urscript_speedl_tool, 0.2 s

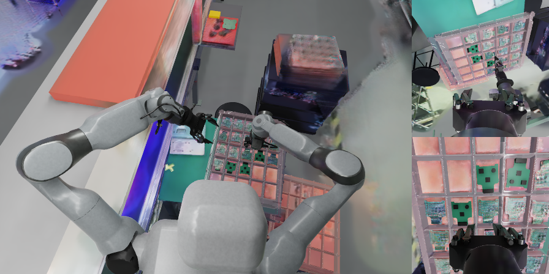R 257 1150 584, 3 99 16, -98 0 21, 44. L 48 846 489, 65 76 2, 31 -29 90, 73. Camera 1244, 1 87 49, 100 -2 0

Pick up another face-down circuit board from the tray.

speedl(in_tool([-0.018, -0.194, 0.005, -0.01, 0.00, -0.02]), a=5) # right
rq_move(130) # right
speedl(in_tool([0.000, 0.000, 0.000, 0.00, 0.00, 0.00]), a=5) # left
rq_move(42) # left
